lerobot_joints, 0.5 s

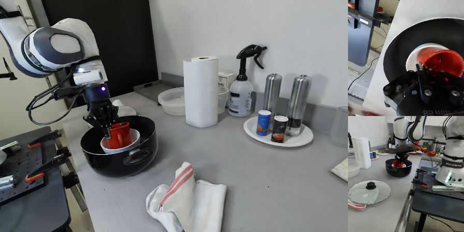R joints 8 8 -28 -158 -46 163 87, 351 -133 105, -4 -25 -97, 88 45 -15, 4. Camera 250 -668 387, 51 74 -43, 79 -60 -9
{"j1.pos": 8.2, "j2.pos": 7.7, "j3.pos": -28.0, "j4.pos": -158.0, "j5.pos": -46.4, "j6.pos": 163.1, "j7.pos": 87.2, "grip.pos": 4}

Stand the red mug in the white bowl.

{"j1.pos": 7.8, "j2.pos": 12.1, "j3.pos": -28.6, "j4.pos": -156.5, "j5.pos": -47.8, "j6.pos": 166.3, "j7.pos": 88.6, "grip.pos": 22}
